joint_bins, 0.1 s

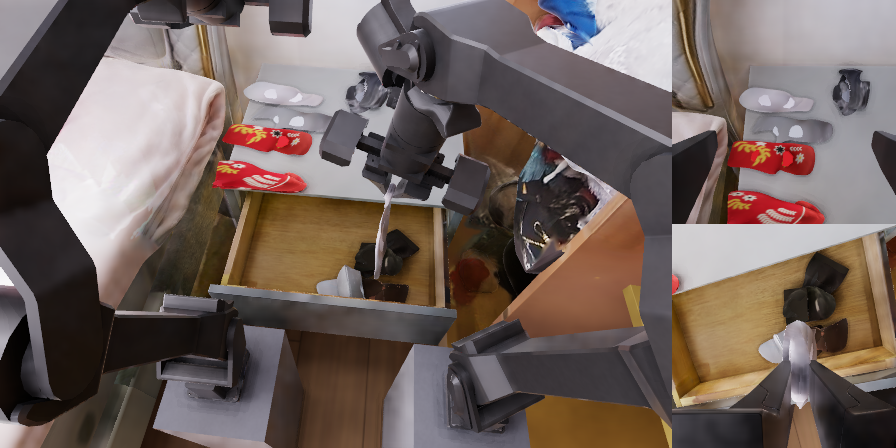R joints 29 75 60 -63 1 45, 223 -37 464, 20 10 -97, -25 -96 -15, 7. L joints 0 70 74 -45 0 0, 349 160 611, 75 -1 -66, -1 -100 0, 86. Camera -108 0 879, 55 6 -84, 11 -99 0

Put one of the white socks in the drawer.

128 142 117 146 128 127 0 128 128 128 128 128 128 255
